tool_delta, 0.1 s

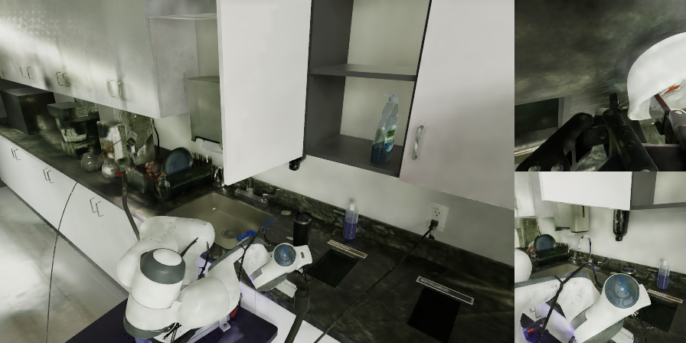R 127 857 1068, 12 68 72, -85 -31 43, 35. Camera 1048, 0 38 92, 100 0 0

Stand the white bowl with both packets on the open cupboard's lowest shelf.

R504498506500501501501
